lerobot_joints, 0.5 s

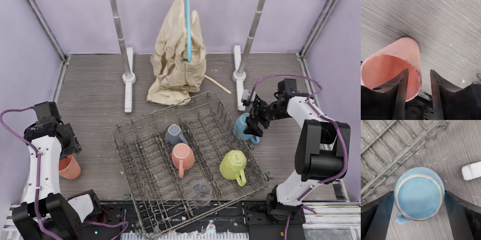R joints -8 95 59 -42 -45 -73, 324 -249 84, 24 69 -69, 94 -33 0, 77. L joints 19 62 48 -54 -7 -8, 191 392 124, 30 24 -92, 49 -87 -6, 35. Camera -167 -4 977, 49 1 -87, -1 -100 -2
{"right_j1.pos": -7.9, "right_j2.pos": 94.8, "right_j3.pos": 58.8, "right_j4.pos": -41.8, "right_j5.pos": -45.4, "right_j6.pos": -73.0, "right_grip.pos": 87, "left_j1.pos": 19.1, "left_j2.pos": 62.2, "left_j3.pos": 47.8, "left_j4.pos": -53.7, "left_j5.pos": -6.8, "left_j6.pos": -7.8, "left_grip.pos": 39}

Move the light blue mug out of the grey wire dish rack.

{"right_j1.pos": -7.9, "right_j2.pos": 94.6, "right_j3.pos": 59.6, "right_j4.pos": -42.2, "right_j5.pos": -45.0, "right_j6.pos": -72.9, "right_grip.pos": 36, "left_j1.pos": 4.6, "left_j2.pos": 56.9, "left_j3.pos": 60.9, "left_j4.pos": -70.2, "left_j5.pos": -10.3, "left_j6.pos": -15.1, "left_grip.pos": 85}
